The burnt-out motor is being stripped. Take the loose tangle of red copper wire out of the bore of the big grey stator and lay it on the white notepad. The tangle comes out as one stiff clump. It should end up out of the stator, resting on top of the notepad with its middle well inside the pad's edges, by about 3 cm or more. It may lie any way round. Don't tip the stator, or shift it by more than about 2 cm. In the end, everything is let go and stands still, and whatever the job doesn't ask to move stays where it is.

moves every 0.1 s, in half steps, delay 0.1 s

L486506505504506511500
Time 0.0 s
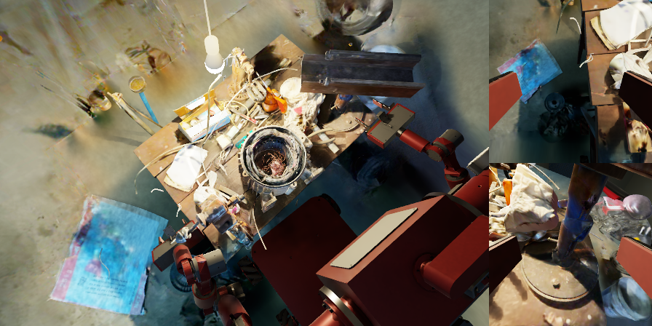C573 R615755385443537574569473567092e715768296 L434754267463583541578503563092e470766205

R503500502 L474516508505514519500
R503500502 L465520509508518529500
L461520511510522536500
L465518506512526537500
L468512503513526538500
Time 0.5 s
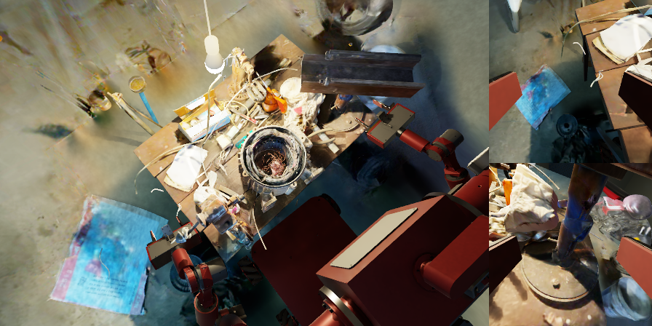C573 R615755385443537574569473567092e715768296 L426755271452567556584518550092e472770187

L476506492511526539500
L481500485508526539500
L488494483508528539500
L494488482509530537500
L497488475506530535500
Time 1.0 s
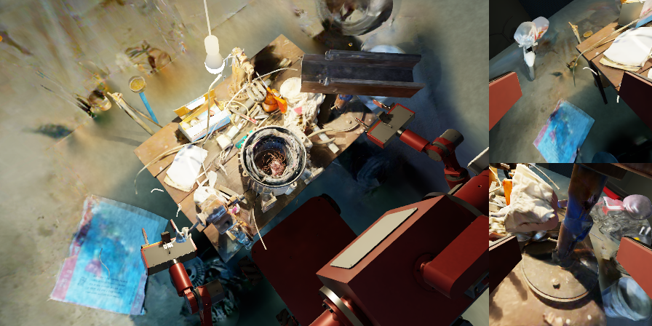C573 R615755385443537574569473567092e715768296 L420751269450536578582548530092e476766150

L502484474506530535500
L505482474504532534500
L506480472504536534500
L508476473503536532500
L508476476501538531500
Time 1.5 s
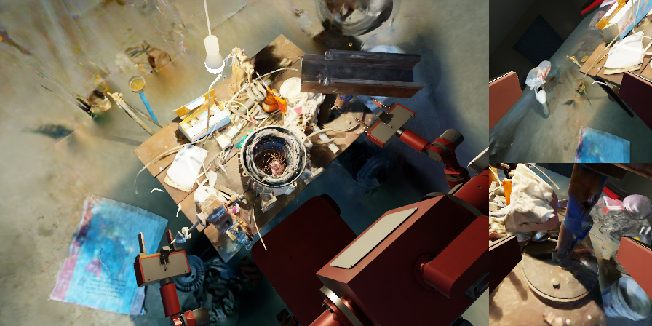C573 R615755385443537574569473567092e715768296 L421742263469516594568572510092e468744123

L512476484498542532500
L514476488498544532500
L516476499498548529500
L518478509494550528500
L520478526490554525500
